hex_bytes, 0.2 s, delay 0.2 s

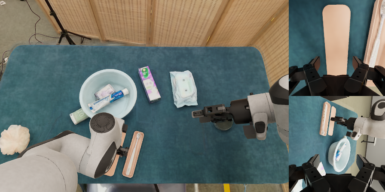R 193 610 161, -84 54 0, -54 -84 0, 76. L -126 832 64, -4 98 -17, 97 0 -26, 67. Camera 862, 1 93 36, 100 -1 0

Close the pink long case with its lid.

8008008008008008001C880080281B80080080019E
